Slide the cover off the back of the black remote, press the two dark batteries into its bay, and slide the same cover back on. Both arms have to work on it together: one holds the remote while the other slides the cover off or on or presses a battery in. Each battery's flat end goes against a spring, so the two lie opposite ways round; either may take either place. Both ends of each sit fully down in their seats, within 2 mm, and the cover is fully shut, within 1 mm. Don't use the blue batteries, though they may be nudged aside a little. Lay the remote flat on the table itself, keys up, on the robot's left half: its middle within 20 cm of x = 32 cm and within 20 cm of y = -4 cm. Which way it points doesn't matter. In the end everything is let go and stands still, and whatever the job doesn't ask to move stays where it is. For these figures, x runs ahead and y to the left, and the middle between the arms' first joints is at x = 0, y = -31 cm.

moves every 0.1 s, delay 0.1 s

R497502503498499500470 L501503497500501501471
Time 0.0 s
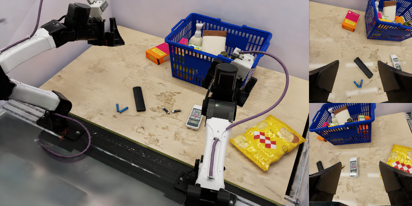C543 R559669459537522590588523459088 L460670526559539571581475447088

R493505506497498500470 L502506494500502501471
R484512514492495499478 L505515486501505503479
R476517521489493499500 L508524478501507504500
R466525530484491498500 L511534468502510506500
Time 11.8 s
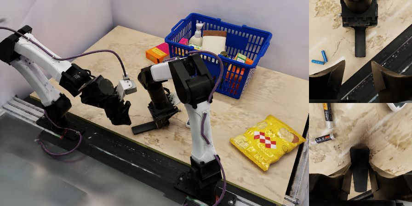C543 R505737476529595509535498406038 L476714467575559531536504407060

R503499499 L502496499
R502499498 L501498499
R501500498
R501500498
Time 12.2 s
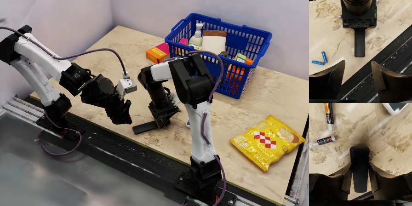C543 R506737477531595510535498406038 L476713467575558531536503407060

R500500498
R500500498
R500500498
hold
hold
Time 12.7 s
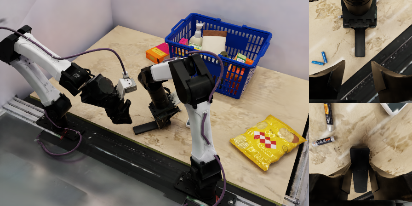C543 R506737476532594509535497406038 L476713467575558531536503407060

R498500500
R497500500
R497500500
R497500500500500502517
R498500501500500502517
R498500501500500502516
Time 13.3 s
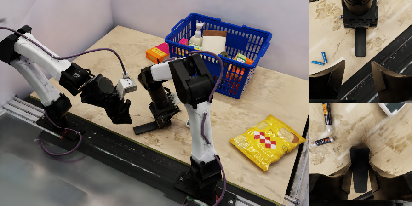C543 R506737476532594509536497407052 L476713467575558531536503407060

R497500501
R497500501
R497500501
R497500501
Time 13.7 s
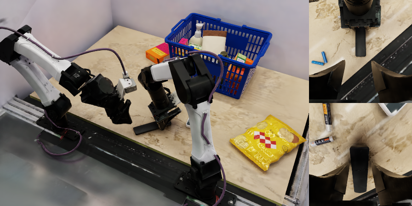C543 R506737476531595509536497407054 L476713467575558531536503407060

R497499501500501503500 L502501500
R498498501500501505500 L503501501
R499495502498501509500 L507504502
R500492503497501512500 L510508503
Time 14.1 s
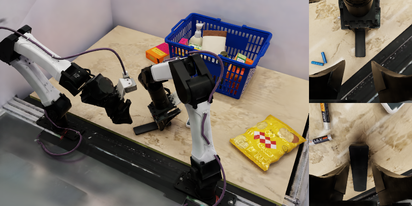C543 R506737475528596507535496407054 L477712467576557530536502407060

R500489504496500515500 L514514504
R499489504496499516500 L515518505
R499493504495498517500 L515522504
R500496504495498517500 L513526503500502502500
